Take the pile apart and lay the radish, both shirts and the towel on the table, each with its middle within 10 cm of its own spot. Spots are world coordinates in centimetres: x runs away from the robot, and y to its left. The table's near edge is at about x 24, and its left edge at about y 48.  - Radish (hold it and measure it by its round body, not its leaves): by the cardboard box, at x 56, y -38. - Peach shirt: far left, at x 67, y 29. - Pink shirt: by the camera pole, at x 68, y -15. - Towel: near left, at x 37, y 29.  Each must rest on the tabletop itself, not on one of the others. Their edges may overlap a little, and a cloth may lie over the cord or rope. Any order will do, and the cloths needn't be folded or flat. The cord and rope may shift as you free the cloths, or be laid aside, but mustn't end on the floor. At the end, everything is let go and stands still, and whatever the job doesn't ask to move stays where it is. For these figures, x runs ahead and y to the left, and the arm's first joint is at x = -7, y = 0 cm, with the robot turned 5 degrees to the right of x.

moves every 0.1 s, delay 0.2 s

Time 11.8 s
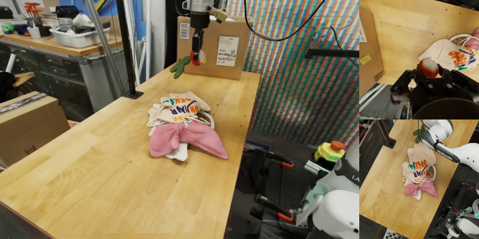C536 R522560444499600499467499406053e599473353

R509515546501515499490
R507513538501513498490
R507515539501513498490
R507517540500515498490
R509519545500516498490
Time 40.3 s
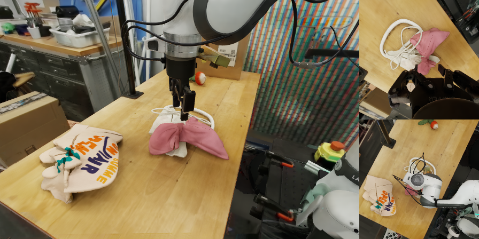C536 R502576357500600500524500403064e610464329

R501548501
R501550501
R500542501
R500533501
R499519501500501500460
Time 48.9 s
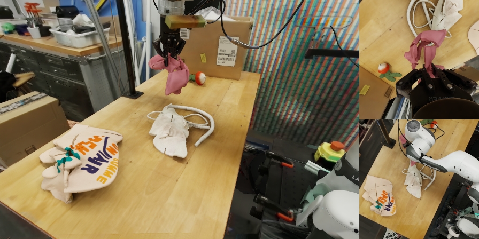C536 R491561429493600503411495455017e588478350

R485514536499519499490
R485518537499521499490
R485523537499523499490
R486531537499522499490
R486539537499519499490
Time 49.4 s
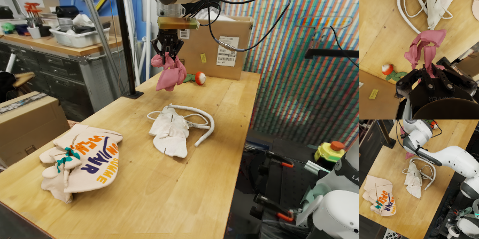C536 R488564441493600504403494476017e581486357

R488548531499513498490
R489553524500508498490
R490549518500505499490
R490545513501504500490
R491539510501503500490
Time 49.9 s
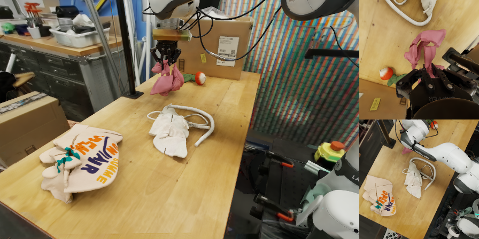C536 R486576451494600504400495492017e575497364

R492534507501503500490
R493530506500503500490
R494527505500503501490
R494523504500503501490
R495521504500503501490
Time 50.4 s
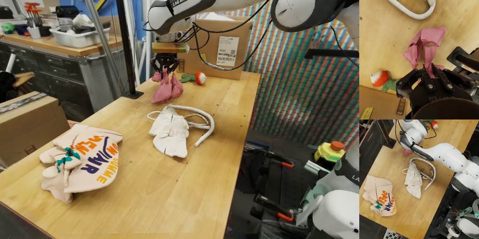C536 R485587453495600504400495493017e573502366

R496520503
R496520503
R496521502
R496521502
R496519502
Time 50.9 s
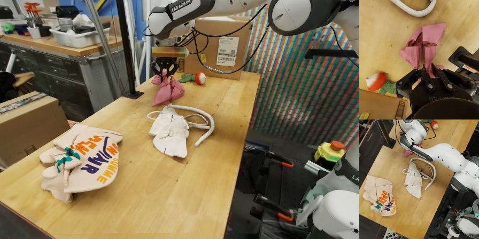C536 R485591453495600504400495493017e572503366

R497516501500502500527
R497514501500502500527
R497512501500502500526
R497512501500502500518
R497512501500502500510
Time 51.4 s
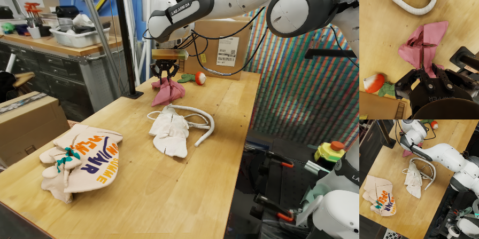C536 R485593454495600504400495493030e571504367

R497511501
R497508501
R497504501
R498500502
R499498502
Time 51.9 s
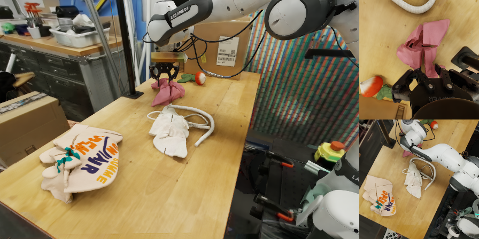C536 R484596453495600504400495495044e571506367

R500497502
R500498501
hold
hold
R502501499
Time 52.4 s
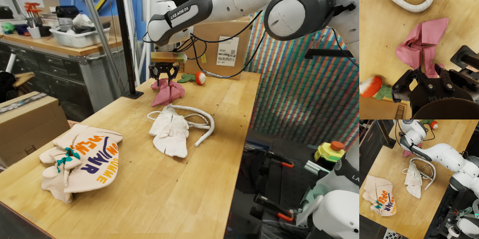C536 R484596454494600505400494495044e571506367

R502501499
R502500499
R502500499
R502499500
R502499500
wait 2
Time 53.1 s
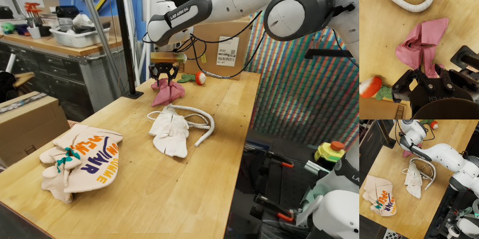C536 R484596454494600504400494495044e571506367

hold
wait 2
R501492499
R501483499
R502465498
R504448496
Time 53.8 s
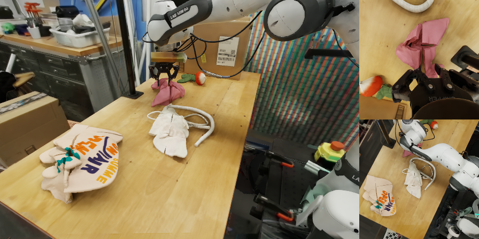C536 R484596454495600505400495495044e571506367

R507436487500500500516
R510430479499499499516
R513449465499499499513
R514469454
R516488446499499499500
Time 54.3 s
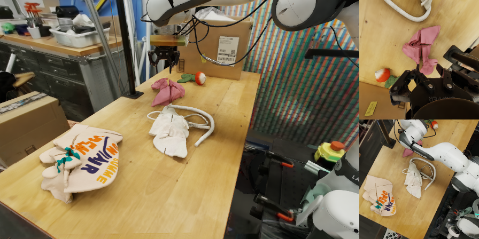C536 R485577452495600504400495494057e574500365

R516499455
R517501455500499499500
R518501455
R519500450500499500500
R517499459
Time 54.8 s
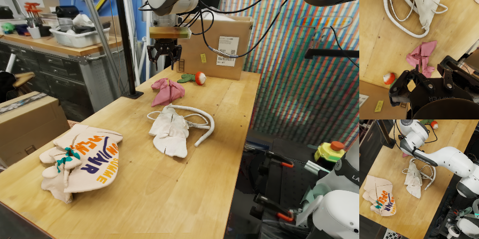C536 R487572438497600503400498492059e578489357

R518498457
R518498455501499502500
R519498450
R516498459
R517498456500499502500
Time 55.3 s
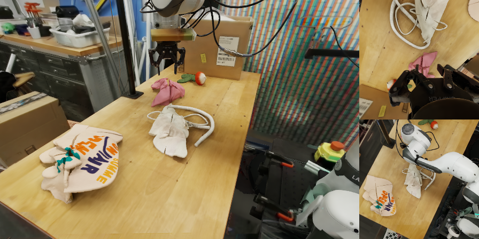C536 R490571424499600502400499491059e584481350

R518499455
R518499450500499502500
R515500459
R515500456500499502500
R516501454
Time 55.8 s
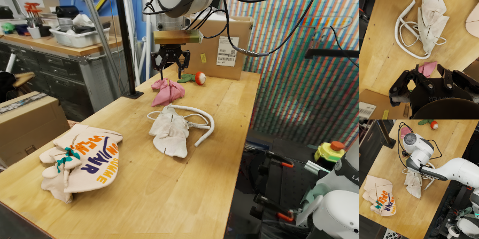C536 R494571410500600501401500490059e590474343

R517502450500498502500
R514501459
R515502458
R516503456
R516505452500499502500
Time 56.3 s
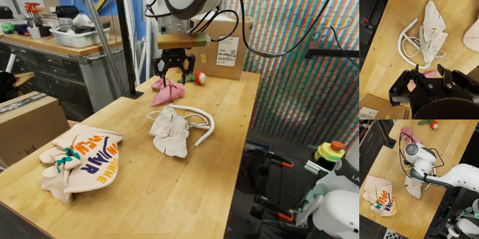C536 R498570395501600500401501488059e597470338

R514504460
R513504463
R513504468
R512505470
R511505472500499503500
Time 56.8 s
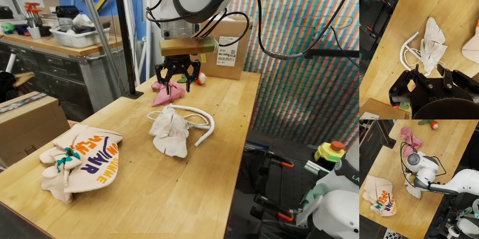C536 R501572381502600500401502487059e603467335

R510504475
R509503481
R508503484
R507503485
R507503485
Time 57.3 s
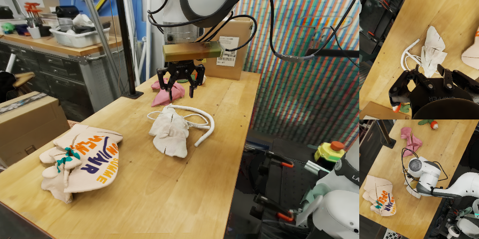C536 R503572375502600500401502486059e606466333

R506503484
R506503484
R506502487
R505502491
R505502493
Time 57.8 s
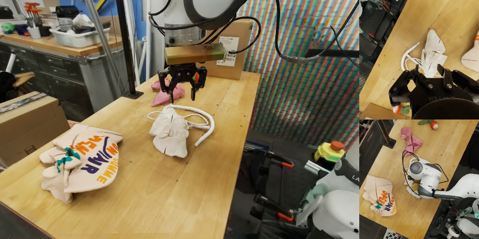C536 R504573371502600500401502486059e608465332

R504502495
R504502495
R503502495
R504501495
R503500496
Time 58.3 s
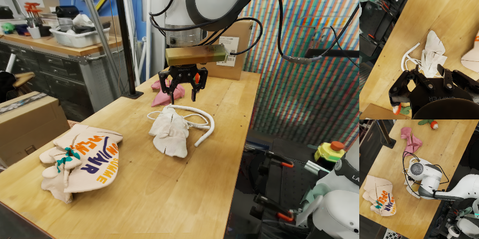C536 R505573371501600500401501486059e609465332

R502499498
hold
hold
R499501502
R499501501
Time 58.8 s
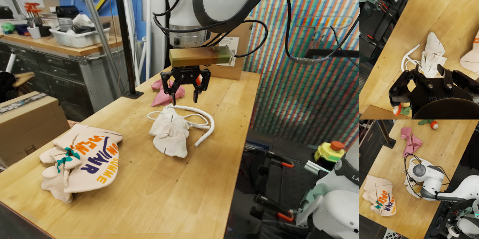C536 R506573369499600500401499486059e611464331

R498501501
R498501501
R498501501
R498501501
R498501501
R499507497
R501513493
R502526487
R504537483
R504546486
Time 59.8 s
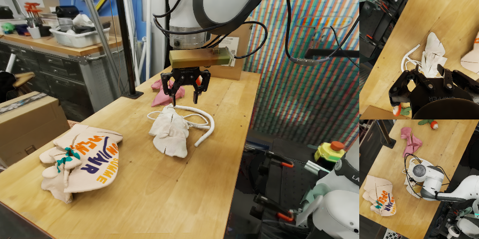C536 R506575368499600500401499485059e611464331

R503550490
R502537495
R500533500
R498529503
R496522510
